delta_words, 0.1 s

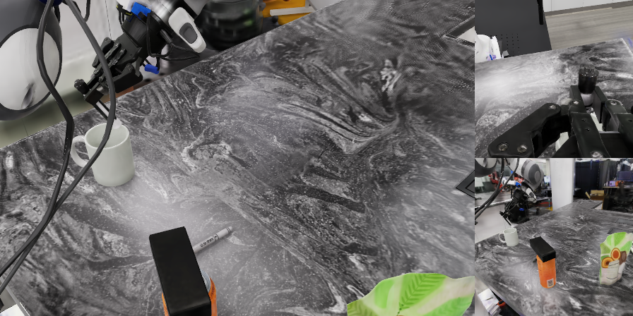R -248 449 704, -69 61 -38, -49 -1 87, 17. Camera 650, 0 65 76, 100 0 0

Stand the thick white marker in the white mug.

R left 10 up 1 away 11 tipnear 5 tipleft 6 close 17
